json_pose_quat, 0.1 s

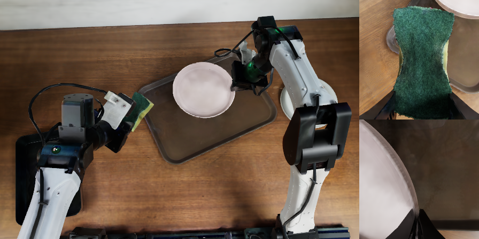R 427 -149 123, -2 36 -93, 0 -93 -36, 3. L 305 159 198, 53 -38 -75, -59 -81 -1, 43. Camera 35 22 916, 35 -1 -94, -4 -100 -1
{"right": {"position": [0.427, -0.149, 0.123], "rotation": [0.182, -0.983, -0.001, 0.012], "gripper": 0.003}, "left": {"position": [0.305, 0.159, 0.198], "rotation": [0.105, 0.889, -0.294, 0.335], "gripper": 0.043}}

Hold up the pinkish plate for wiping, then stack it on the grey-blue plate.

{"right": {"gripper": 0.000}, "left": {"position": [0.296, 0.156, 0.191], "rotation": [0.122, 0.882, -0.312, 0.331], "gripper": 0.028}}
